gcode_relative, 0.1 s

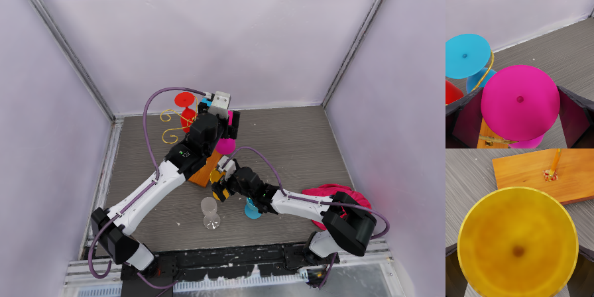R 282 19 128, 59 68 -43, 75 -66 0, 88. L 400 -7 376, 90 -39 -18, -40 -92 0, 76. Camera -96 26 979, 53 -3 -85, -7 -100 -1

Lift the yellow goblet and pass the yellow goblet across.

T1 G91 G1 X0.0 Y0.0 Z0.0 A0.0 B0.0 C0.0 S60.3
T2 G91 G1 X0.2 Y0.4 Z-2.1 A-0.3 B-0.4 C0.0 S55.9
